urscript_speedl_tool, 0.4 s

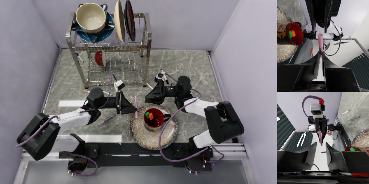R 56 727 396, -100 1 -1, 1 100 -3, 36. L -4 721 333, 100 0 3, 0 -100 0, 10. Camera 956, 2 86 51, 100 -2 0

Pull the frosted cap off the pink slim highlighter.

speedl(in_tool([-0.004, -0.012, 0.043, 0.00, 0.01, 0.00]), a=5) # right
rq_move(149) # right
speedl(in_tool([0.000, 0.004, 0.000, -0.01, 0.00, 0.01]), a=5) # left
rq_move(255) # left
